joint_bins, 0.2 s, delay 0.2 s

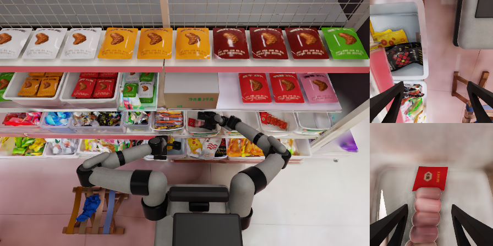R joints -54 43 -66 -91 24 10 -36, 502 -40 467, 22 65 -73, 97 -8 22, 59. L joints -55 73 -75 -141 -7 57 -58, 309 186 474, 1 0 -100, -100 0 -1, 89. Camera -106 33 1592, 47 2 -88, 2 -100 -1

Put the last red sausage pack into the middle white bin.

129 124 130 127 142 145 145 187 128 128 128 128 128 128 128 252
